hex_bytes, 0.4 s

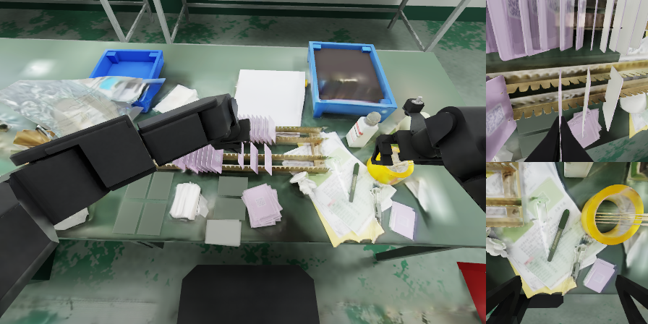R 368 447 261, 0 99 17, 100 0 0, 99. L -11 519 337, 25 97 0, 97 -25 -3, 1. Base. Camera 618, 0 87 50, 100 0 0

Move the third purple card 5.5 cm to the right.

80080080080080080001A7E77F08897FF7F97FFFFF800800800
